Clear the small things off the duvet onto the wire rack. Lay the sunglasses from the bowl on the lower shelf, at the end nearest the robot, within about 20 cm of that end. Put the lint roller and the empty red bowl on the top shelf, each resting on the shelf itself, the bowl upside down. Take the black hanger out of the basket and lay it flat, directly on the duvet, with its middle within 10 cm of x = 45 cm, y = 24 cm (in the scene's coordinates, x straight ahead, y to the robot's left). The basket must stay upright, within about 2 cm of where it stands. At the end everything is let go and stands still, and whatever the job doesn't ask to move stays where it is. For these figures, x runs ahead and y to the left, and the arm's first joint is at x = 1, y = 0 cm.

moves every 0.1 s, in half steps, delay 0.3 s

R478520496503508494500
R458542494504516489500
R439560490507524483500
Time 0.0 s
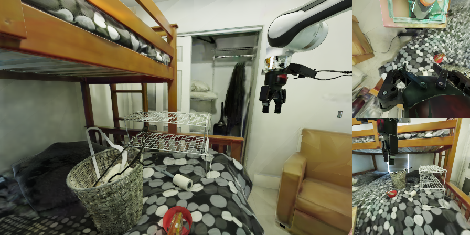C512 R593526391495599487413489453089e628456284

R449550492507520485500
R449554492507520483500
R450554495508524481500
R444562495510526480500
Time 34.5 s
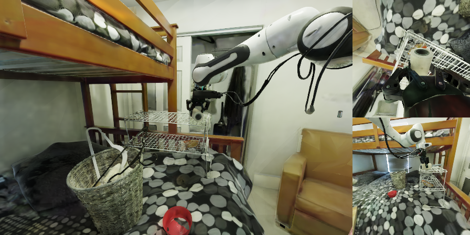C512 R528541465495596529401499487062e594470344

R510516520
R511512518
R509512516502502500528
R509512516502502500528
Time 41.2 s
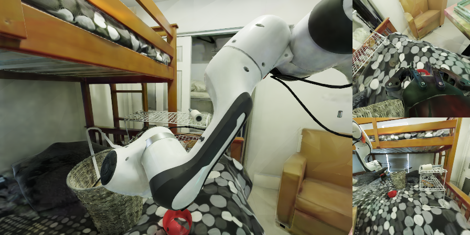C512 R509594364556561556540539417045e564477326

R499550485496486477495
R498540489497488481495
R498534491497490481500
R500530492499490484500
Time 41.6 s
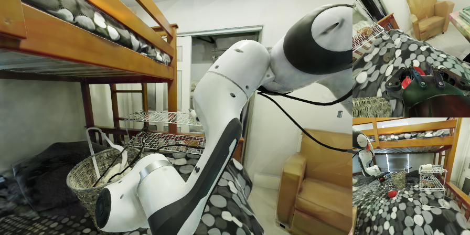C512 R509606361558556559552531420045e557485328

R499524494499492485500
R501520494498494487500
R501514494500494488500
R501512496500494488500
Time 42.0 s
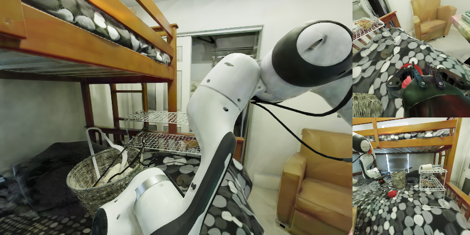C512 R509612360558554561558525423040e553490328

R501512496500494488500
R501512494500494490500
R503506496501496492500
R502500498501496492500
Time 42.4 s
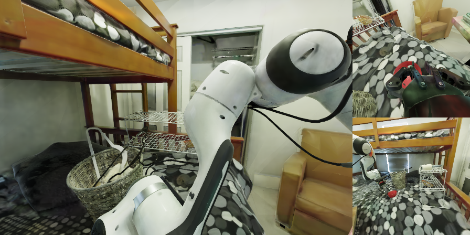C512 R509616359558552562561522424040e551493328

R502496500501498494500
R502494500501498494500
R502494500503498494500
R502494498503498494500
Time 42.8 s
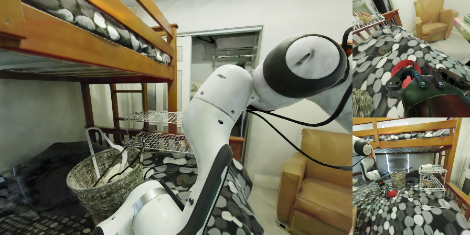C512 R509618358558552563563521425040e550495328

R502494498
R500496498
R502498498
hold
